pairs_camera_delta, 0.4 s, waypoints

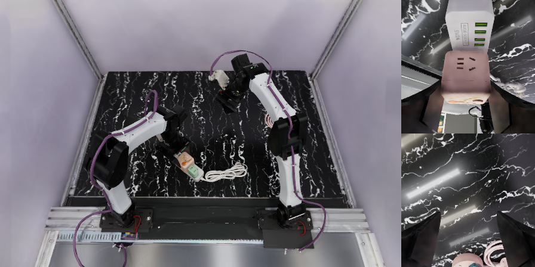R 125 -128 1008, -42 25 87, 41 -80 43, 77. L -71 105 951, 14 61 78, 67 -64 38, 58. Camera 955, -2 -50 -87

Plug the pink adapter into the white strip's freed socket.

R: position x=+0 y=+0 z=+0 rotation rx=-0.1 ry=+0.0 rz=+0.0 grip=-1 | L: position x=+0 y=+2 z=+7 rotation rx=-0.1 ry=-0.3 rz=+0.1 grip=-17
